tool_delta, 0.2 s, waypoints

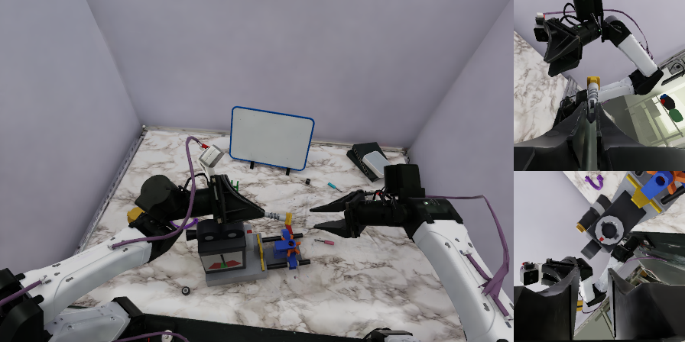R 168 554 313, -74 59 34, 24 69 -68, 33. L 17 475 285, 98 -19 10, -9 -80 -60, 10. Camera 810, 2 78 63, 100 -3 0

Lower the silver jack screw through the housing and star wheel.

R484486498521502470501 L500501500500501500490
